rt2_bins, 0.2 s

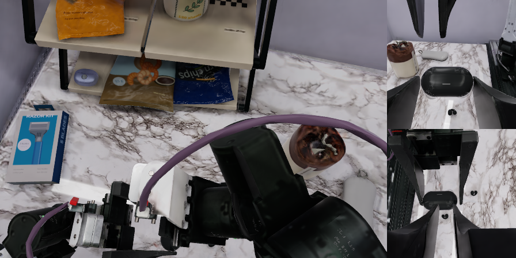R 214 35 303, -10 77 -64, 99 16 5, 18. L 197 46 227, 17 -96 24, -98 -18 -4, 69. Camera 156 -5 777, 38 10 -92, 25 -97 0

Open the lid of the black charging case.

0 127 130 122 128 129 127 237 130 127 127 130 128 128 185
